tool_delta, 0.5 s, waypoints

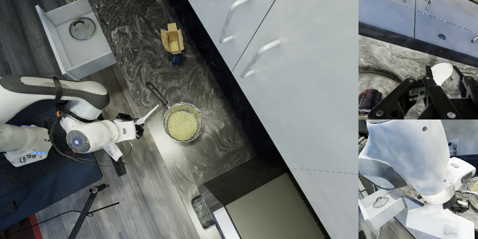R -182 834 159, 30 90 32, -72 0 69, 33. Camera 897, 0 98 21, 100 0 0

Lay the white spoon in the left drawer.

R488692513472501455467
